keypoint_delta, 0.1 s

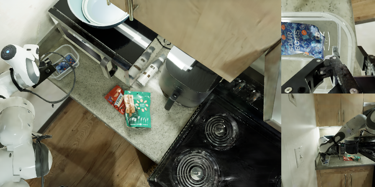R -482 1305 448, 10 99 9, -75 14 -64, 33. Camera 1373, 0 97 25, 100 0 0

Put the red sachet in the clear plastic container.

R500496499496500498503500504
